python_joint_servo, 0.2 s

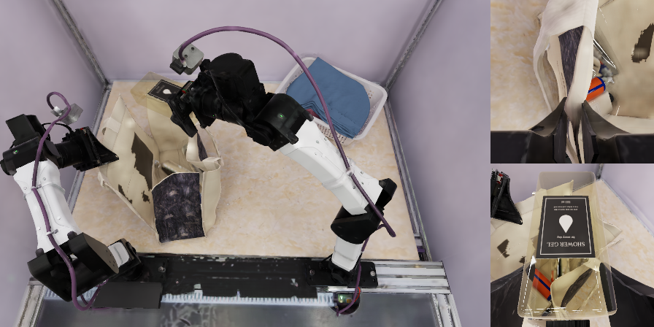R joints 58 101 127 -43 -1 -3, 273 106 440, 50 81 -32, 86 -52 2, 73. L joints 34 67 70 -64 44 12, 252 337 252, 66 -38 -64, -3 -87 49, 12. Camera -159 -41 965, 48 2 -88, 2 -100 -1
right.servo_j([1.005, 1.771, 2.223, -0.757, -0.012, -0.055])
right.gripper.move(0.073)
left.servo_j([0.588, 1.172, 1.227, -1.125, 0.760, 0.209])
left.gripper.move(0.012)

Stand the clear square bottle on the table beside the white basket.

right.servo_j([0.990, 1.809, 2.190, -0.737, 0.005, -0.034])
right.gripper.move(0.032)
left.servo_j([0.588, 1.173, 1.227, -1.124, 0.760, 0.209])
left.gripper.move(0.000)
